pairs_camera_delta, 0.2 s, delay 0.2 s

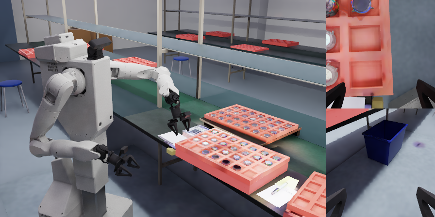R -155 332 1725, 88 43 -22, -38 32 -87, 89. L 114 137 1916, 30 95 -5, -78 21 -59, 90. Base. Camera 952, 0 -94 -34

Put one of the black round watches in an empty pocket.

R: position x=+0 y=+0 z=+0 | L: rotation rx=-0.1 ry=+0.0 rz=+0.0 grip=-1 | base forward=+19 left=-6 turn_left=+0.0
